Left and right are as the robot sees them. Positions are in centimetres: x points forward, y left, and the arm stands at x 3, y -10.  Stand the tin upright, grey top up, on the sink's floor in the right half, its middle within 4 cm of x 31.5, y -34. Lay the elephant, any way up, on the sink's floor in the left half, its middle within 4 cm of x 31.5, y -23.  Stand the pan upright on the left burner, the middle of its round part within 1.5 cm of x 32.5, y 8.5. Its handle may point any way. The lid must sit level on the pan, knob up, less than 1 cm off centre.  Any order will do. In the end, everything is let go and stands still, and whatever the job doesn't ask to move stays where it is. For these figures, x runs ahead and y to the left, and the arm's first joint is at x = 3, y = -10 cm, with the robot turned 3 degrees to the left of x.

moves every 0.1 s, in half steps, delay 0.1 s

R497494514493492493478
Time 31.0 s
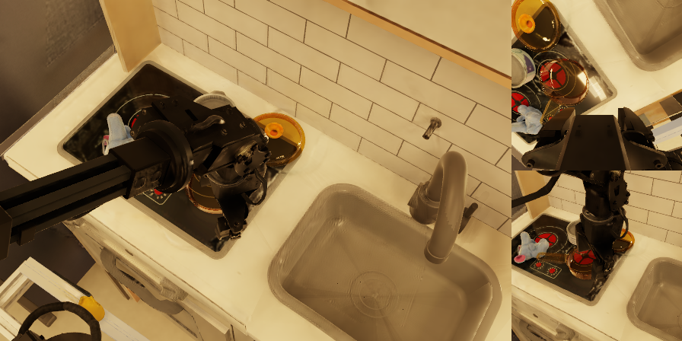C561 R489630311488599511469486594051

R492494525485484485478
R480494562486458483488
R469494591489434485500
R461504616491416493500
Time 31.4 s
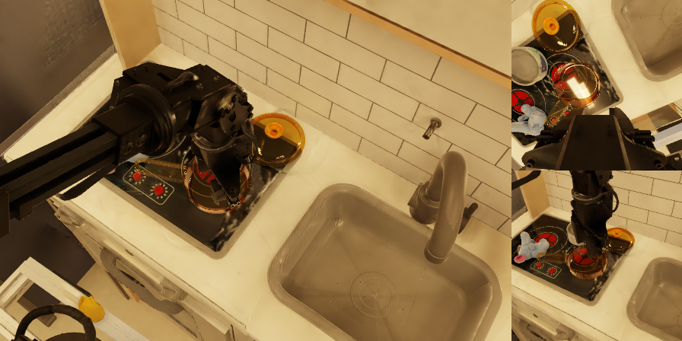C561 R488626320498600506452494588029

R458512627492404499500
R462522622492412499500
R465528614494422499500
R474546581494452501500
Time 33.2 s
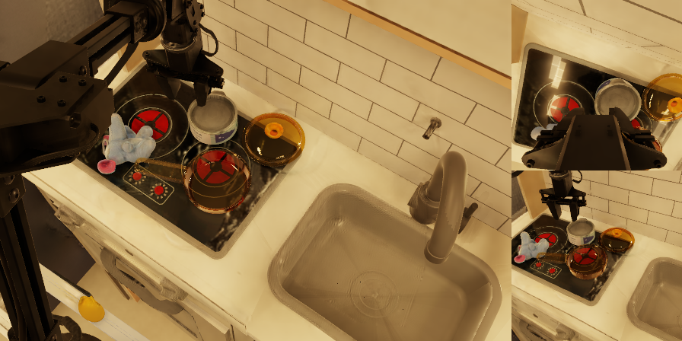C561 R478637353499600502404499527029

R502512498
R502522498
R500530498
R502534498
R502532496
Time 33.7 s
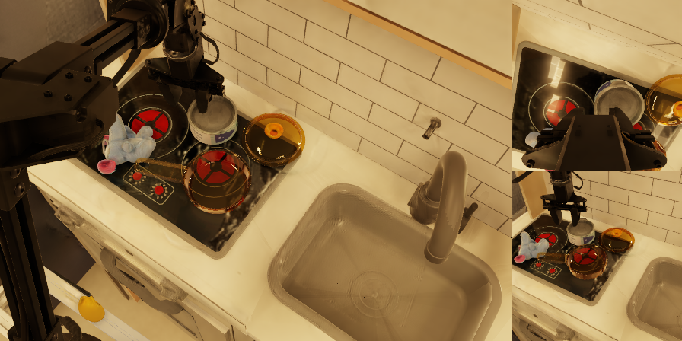C561 R478641353500600501404499527029

R502526496
R502514498502500500471
R500506498500500500471
R500504498500500500485
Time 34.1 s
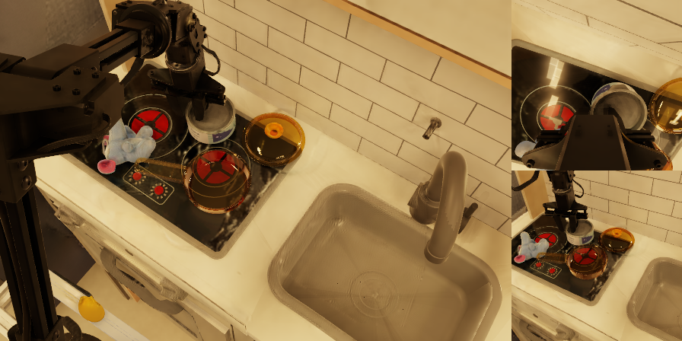C561 R478645353500600502404500527011

R500502498500500500495
R500502498500500500495
R500504498500500500495
R506472503
R513442507
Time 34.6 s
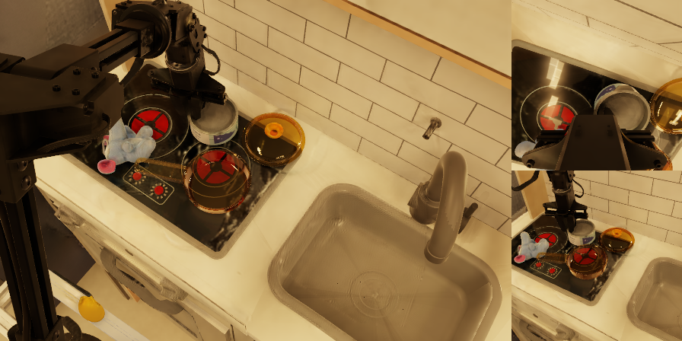C561 R478644353500600502404500527006

R511438509
R507446511
R505462508
R507478507
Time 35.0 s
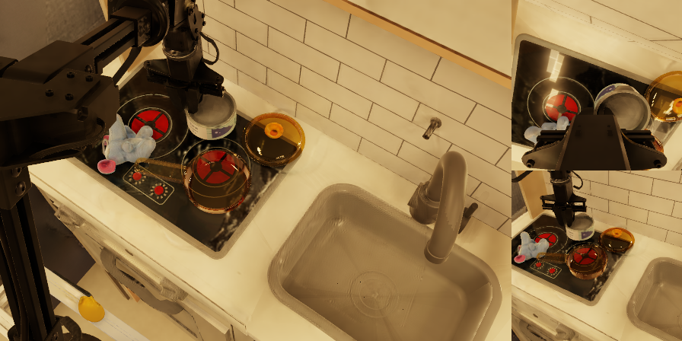C561 R478639352499600497403499526006

R507484505
R507484505
R507484507
R505486506
R504488504
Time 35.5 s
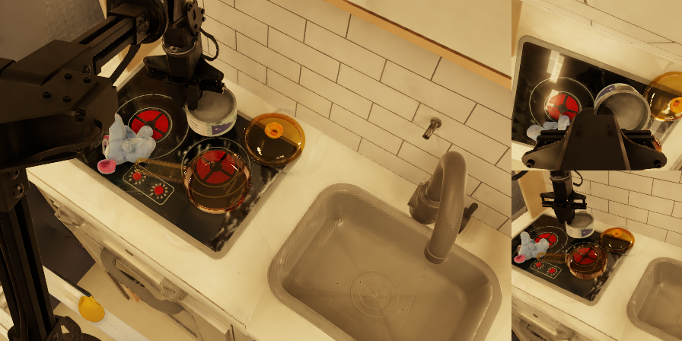C561 R478638352499600498403500525006

R504492502
R502496502
hold
hold
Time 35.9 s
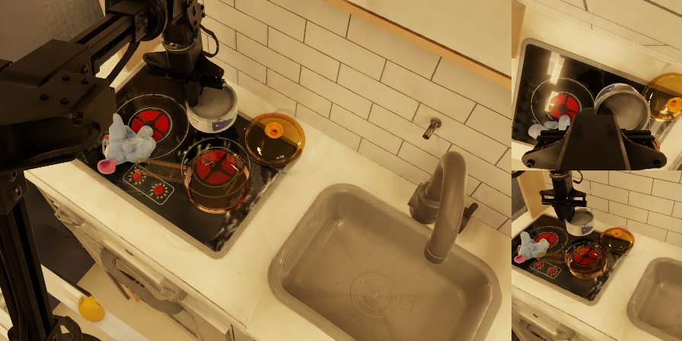C561 R478637353499600499403500525006

R511500485
R517504470
R543496444500498500495
R561494420498494500495
R575492402500496500495
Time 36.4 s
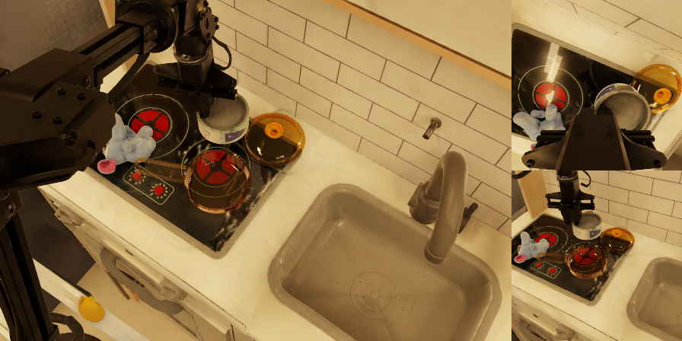C561 R484636345499600499402500521006

R578494390502498500495
R577500382500498502495
R577502382500498500495
R575504384500500500495
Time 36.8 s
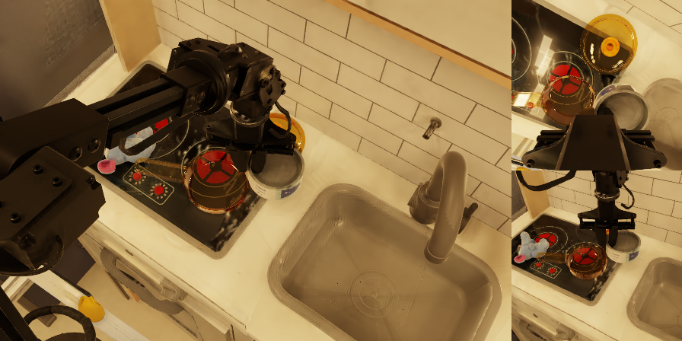C561 R498634327500600499401500515006

R575502384502500500495
R582520390500500502495
R588534397500502502495
R586562415500502502495
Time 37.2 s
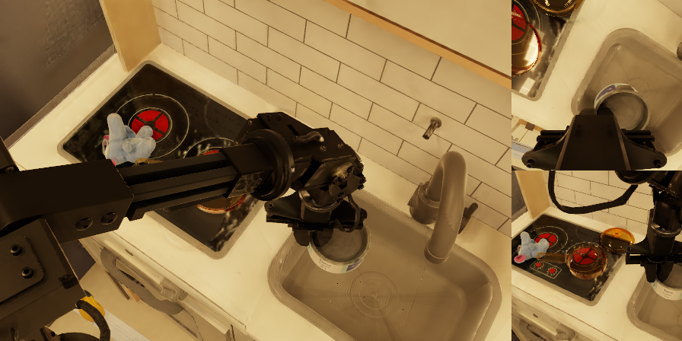C561 R515634304501600500400501510006

R584586430
R571588447498502504495
R558582460
R532570479
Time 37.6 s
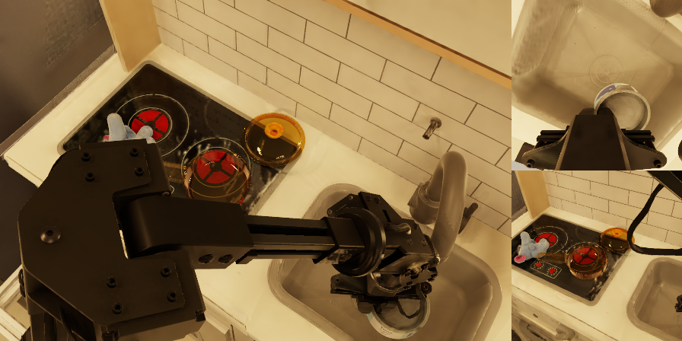C561 R533648288502600499400502508006

R511564489
R500550496
R498538500
R498522502502500502514
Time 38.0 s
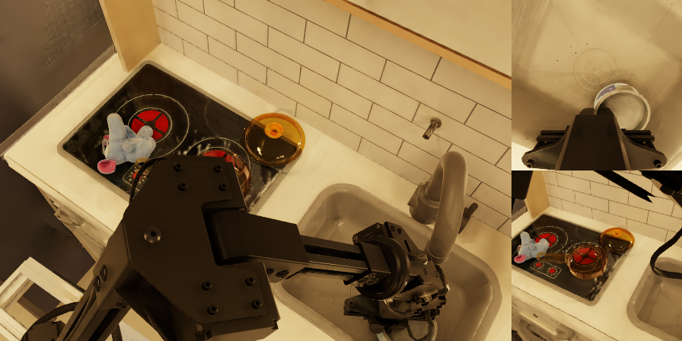C561 R537658285501600498400501508006

R500512502502500500512
R498510502502502502509
R496510502
R496508502
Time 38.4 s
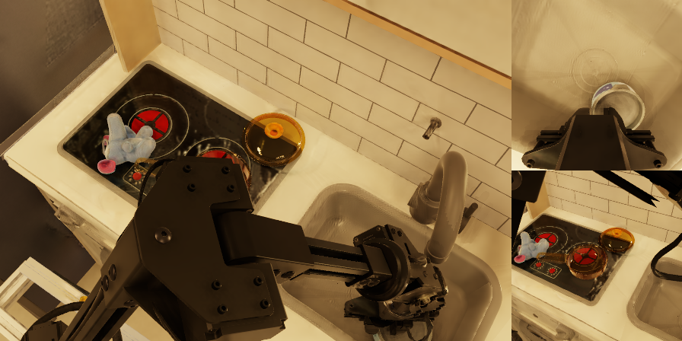C561 R537659285502600499400502506017

R496508500
R496508500
R498506500
hold
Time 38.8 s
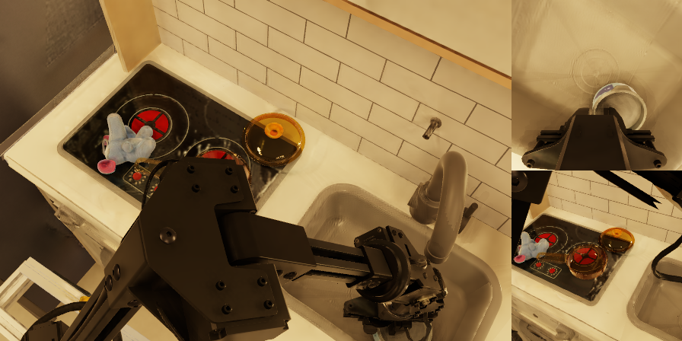C561 R537660286501600499400501507017

hold
hold
hold
R500480500500502500511
R498462498500500500511
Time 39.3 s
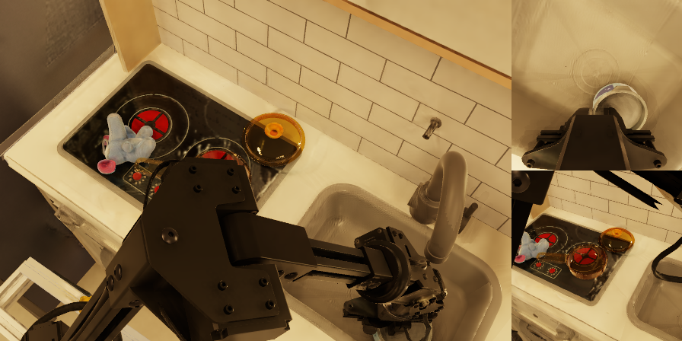C561 R537660286500600499400500507019

R475434510500498498521
R454416523500496498517
R439398532500490498509
R431392539500486498500
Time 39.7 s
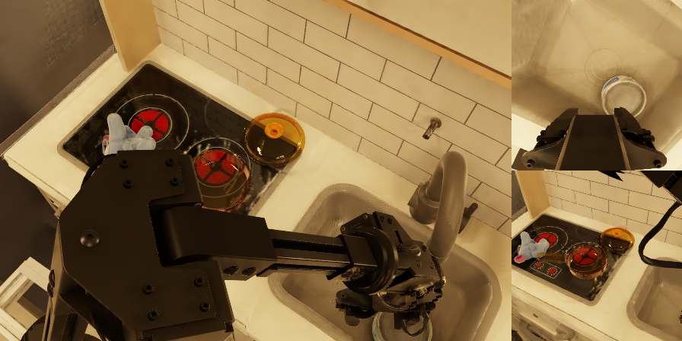C561 R532649287500600500400500508042

R418404550500484496500
R409420559500484496500
R398452570500480498500
R395474577500478498500
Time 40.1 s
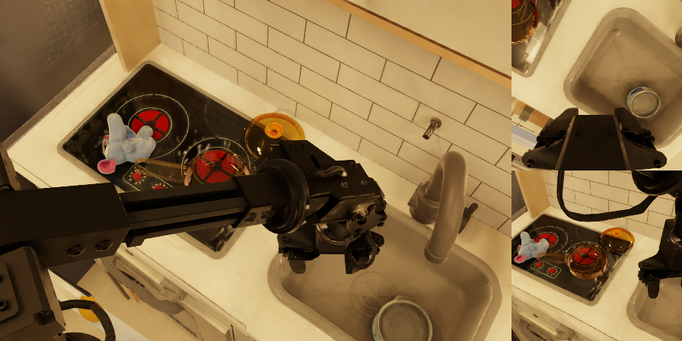C561 R515632298500600501400500500043

R389490579498478500500
R389494581498478498500
R394498585498478498500
R396500586498476498500
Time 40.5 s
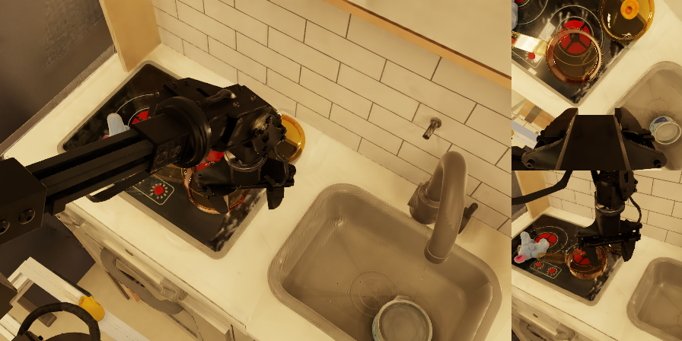C561 R495630314499600501401500490043

R396498584500478498500
R393498583498478498500
R397502576496478498500
R400504572498480498500
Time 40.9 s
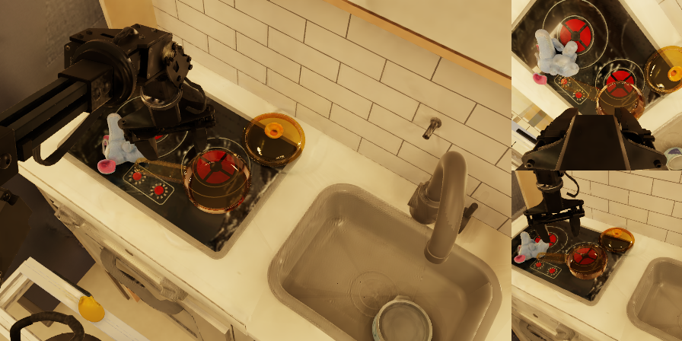C561 R477629329499600502402500480043

R412508563498482498500
R419508558498482498500
R440522540498488498500
R456534524498492498500
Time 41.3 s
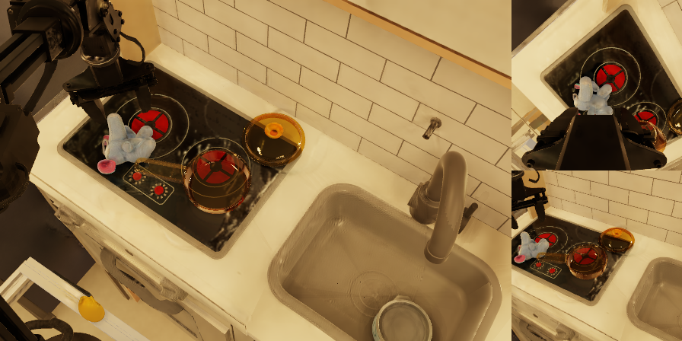C561 R458631344499600502405499469043

R480538502498496496500
R491534489
R495518486
R497508490
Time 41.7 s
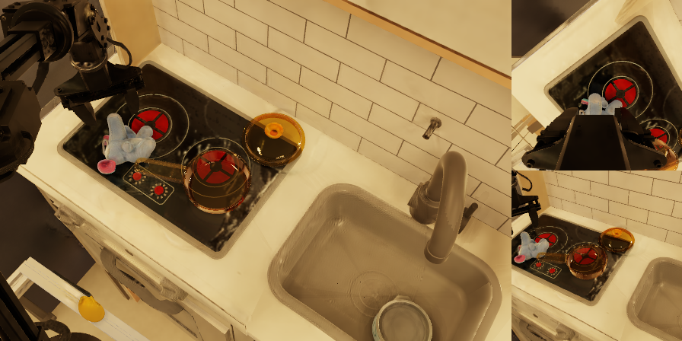C561 R454636347499600503406500467043

R498502496
R498502496
R496502496
R496502496
hold
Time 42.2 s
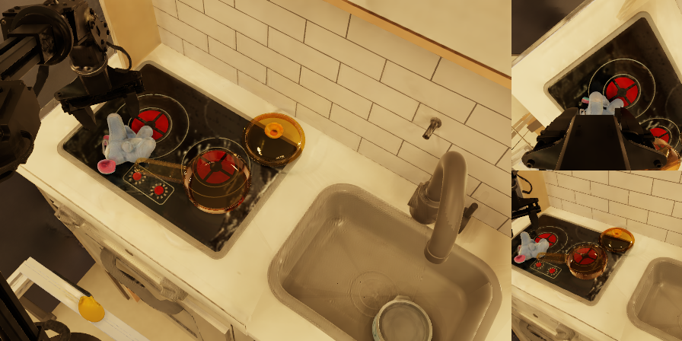C561 R454637346499600502406500467043

hold
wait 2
R500512498
R500520500
R500528500
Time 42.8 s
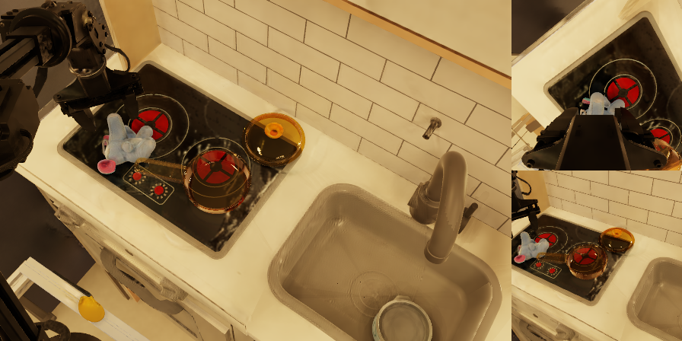C561 R454638346500600502406501466043

R500532498
R500530500
R500526500
R500514500500500500460
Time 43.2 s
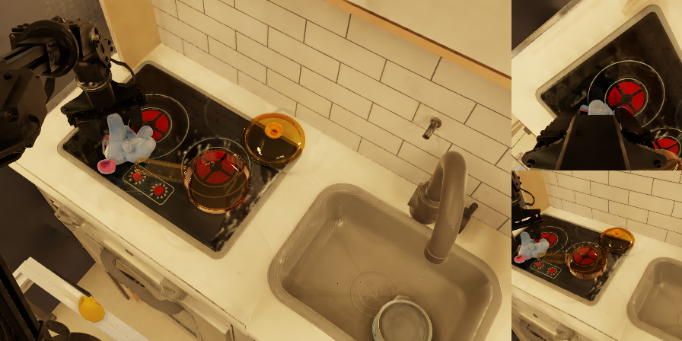C561 R454644346500600502406501466043

R500502498498500502460
R498498500500500502472
R500498502500500500487
R500500500500500500487
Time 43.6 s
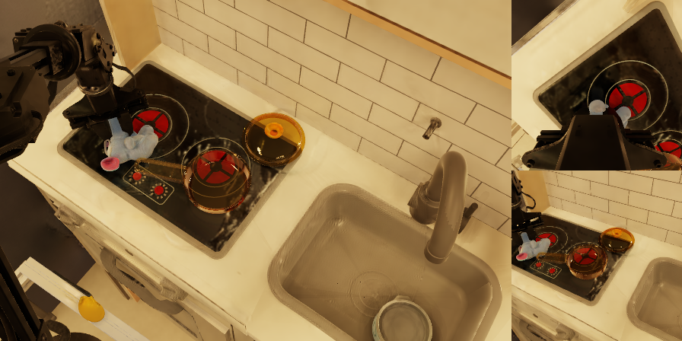C561 R454645345500600501406501467014

R498500500500500502487
R501472506
R501444512
R501442510
R501448510506500499490
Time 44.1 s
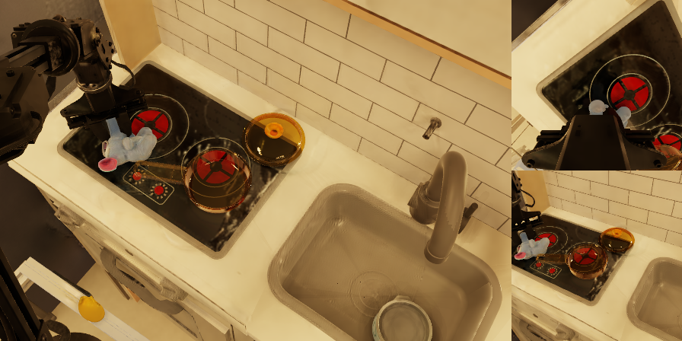C561 R454643344500600496406499466014

R501468506
R501484506
R501488506
R501488506
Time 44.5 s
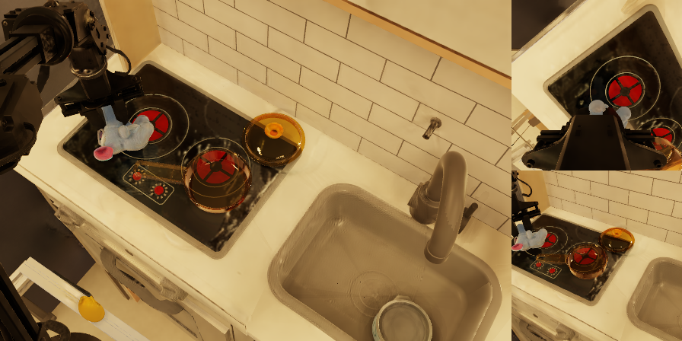C561 R454639345500600498406499466014

R501488506
R500490504
R500492502
R500496502
hold
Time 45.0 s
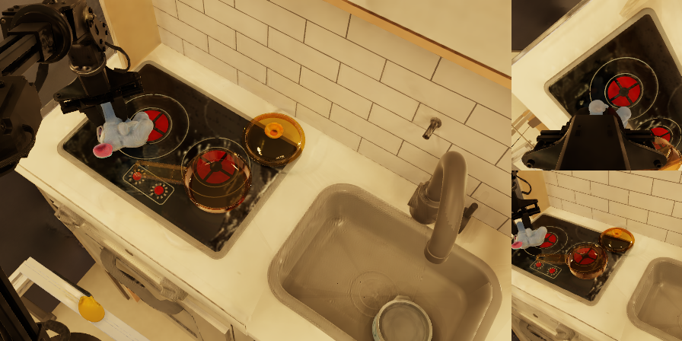C561 R454638345500600499406499466014

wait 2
R515496492
R532496483500498500490
R557494464500494500490
R586494450500498500490
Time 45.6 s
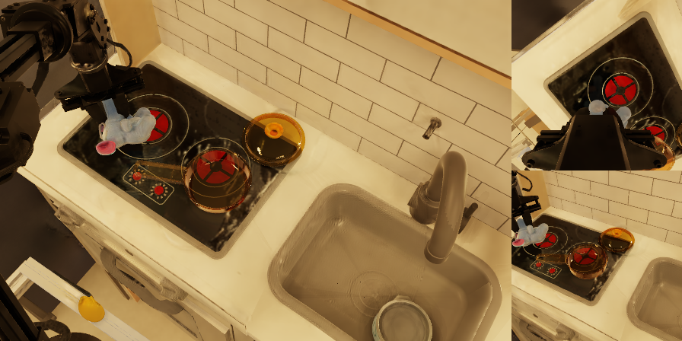C561 R457636344500600500407500463014

R607496439500498500490
R614500437500498500490
R618504432498500500490
R618504432500498500490
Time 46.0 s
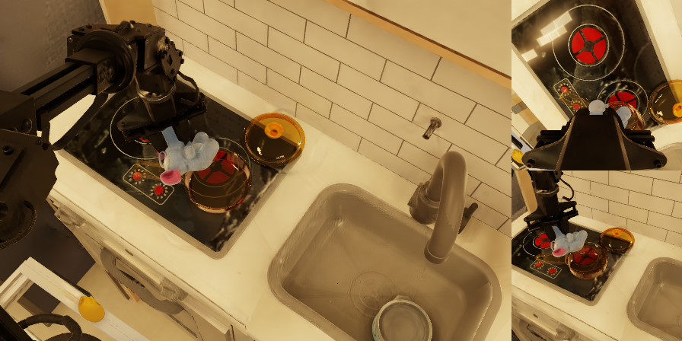C561 R477635333500600499410500457014

R620506434500498500490
R622506436500500502490
R618514434500500502490
R616520432500500500490
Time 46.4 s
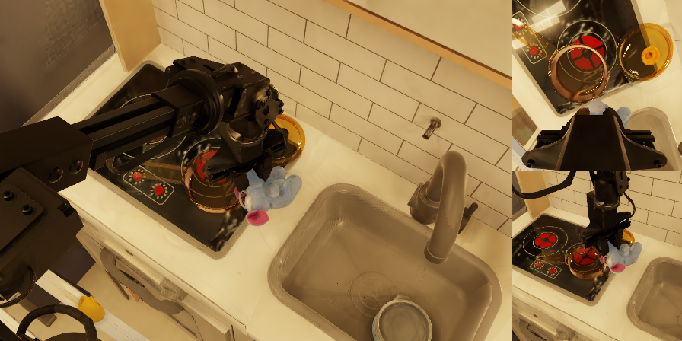C561 R501634320501600500413501450014

R600554438
R587584443498504502490
R562600454497502506490
R545598464
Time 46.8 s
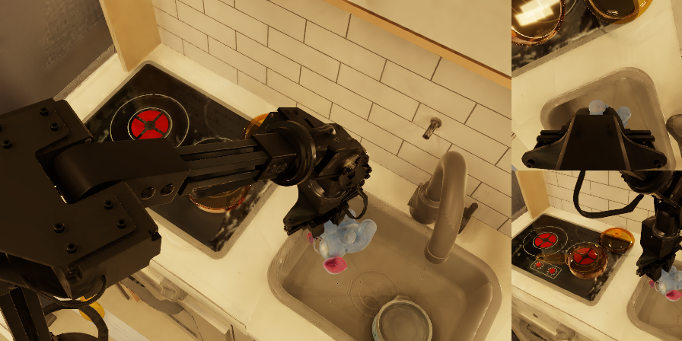C561 R519642310503600500414503448014

R516584474
R494570482
R489550489
R491538491
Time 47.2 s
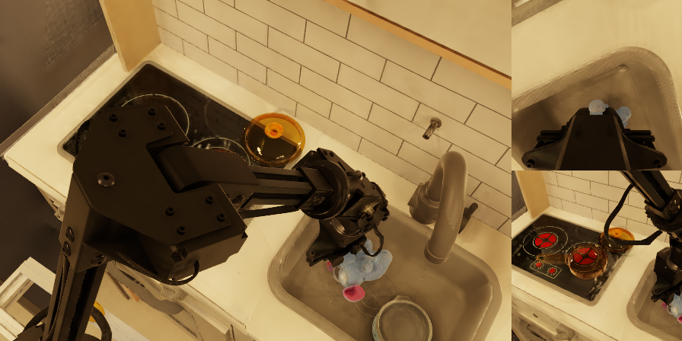C561 R526657306504600501414504449014

R491526493498502502516
R493516493498502502516
R493512493498502504512
R493512495
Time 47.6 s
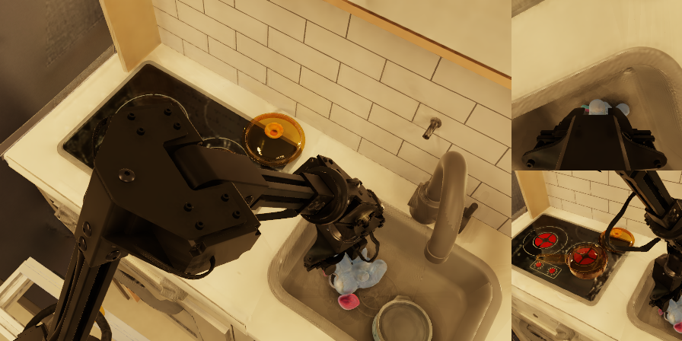C561 R526660306504600500414503448028

R493510493
R493510493
R495508494
R498506496
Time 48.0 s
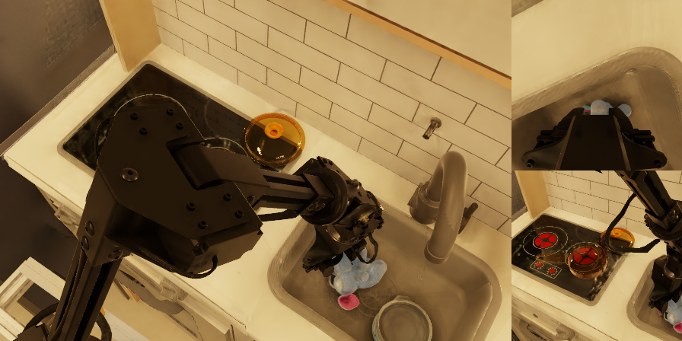C561 R525661306503600500414502448029

hold
hold
hold
R506478503502500500514
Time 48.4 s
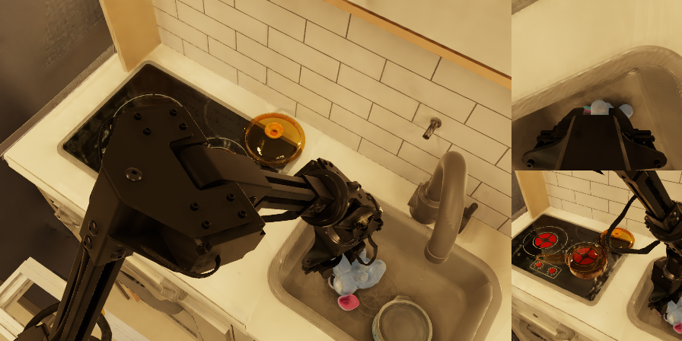C561 R525661306502600500414502449029

R511456507502500500515
R495430509500498498514
R475410508502496496507
R457390516504488496500
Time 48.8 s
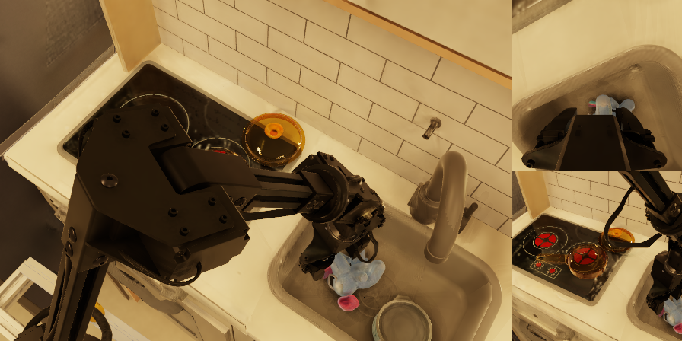C561 R523655305499600499414499450047

R444384520502480498500
R425406535502464496500
R408434545503452494500
R393466553500438496500
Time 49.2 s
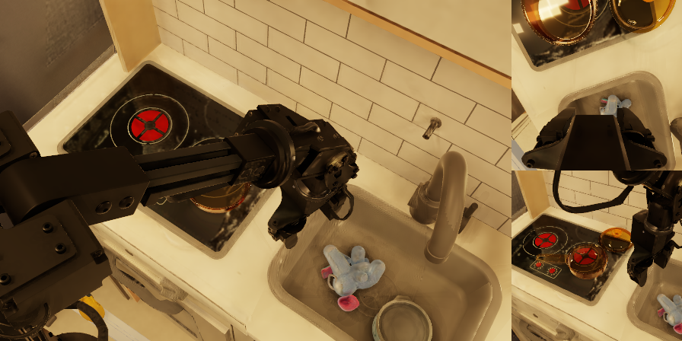C561 R514637308500600501419500442048

R387484559500430498500
R383492562500430498500
R381494558500430498500
R395498556502438498500
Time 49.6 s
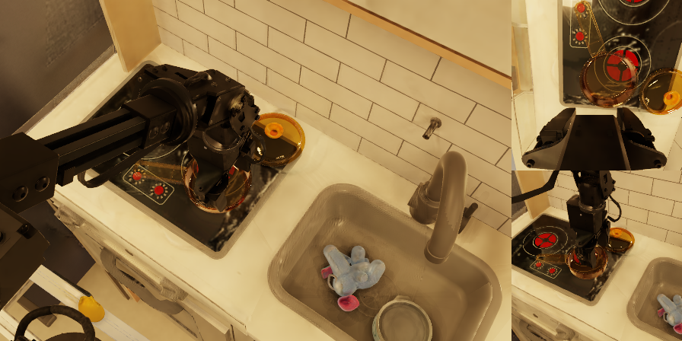C561 R489634321500600500456500410048

R411502553502450498500
R437522532500468498500
R457540514500482498500
R478538500498490498500
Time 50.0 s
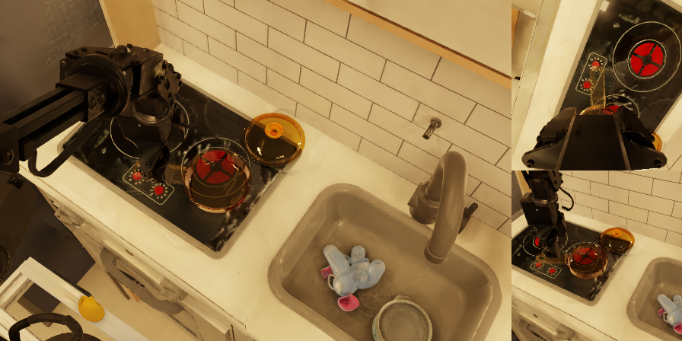C561 R474636329500600502482502402048

R490528497
R496514500
R496504500
hold
